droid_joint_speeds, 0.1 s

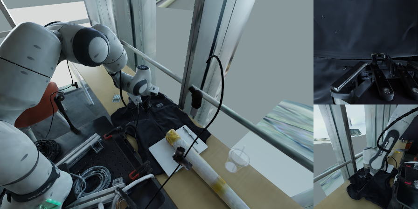R joints 26 52 -3 -101 4 155 23, 581 255 51, 0 2 -100, 3 100 2, 24. Camera 210 -383 804, 43 58 -69, 81 -59 0

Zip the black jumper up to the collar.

[0.17, 0.13, -0.01, 0.29, 0.00, -0.16, 0.18, 0.88]
